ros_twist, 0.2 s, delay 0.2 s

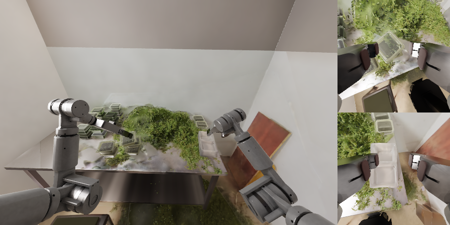R 792 -396 192, 60 -13 -79, -21 -98 1, 101. L 708 321 254, 57 -24 -79, -39 -92 0, 102. Base. Camera 50 1 816, 87 -1 -49, 0 -100 2

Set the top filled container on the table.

right_twist: {linear: {x: 0.000, y: 0.000, z: 0.000}, angular: {x: 0.00, y: 0.00, z: 0.00}}
right_gripper: {position: 0.101}
left_twist: {linear: {x: 0.000, y: 0.000, z: 0.000}, angular: {x: 0.00, y: 0.00, z: 0.00}}
left_gripper: {position: 0.102}
cmd_vel: {linear: {x: 0.047, y: 0.016}, angular: {z: 0.00}}
